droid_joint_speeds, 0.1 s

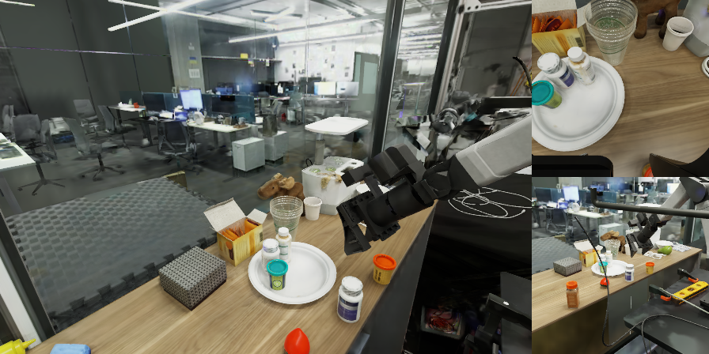R joints -10 113 69 -1 1 1, 473 -84 111, 68 -14 -72, -20 -98 0, 74. Camera 300 416 472, 63 -69 -36, -75 -66 -2

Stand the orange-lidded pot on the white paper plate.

[-0.10, -0.07, -0.20, 0.10, -0.02, -0.02, 0.01]
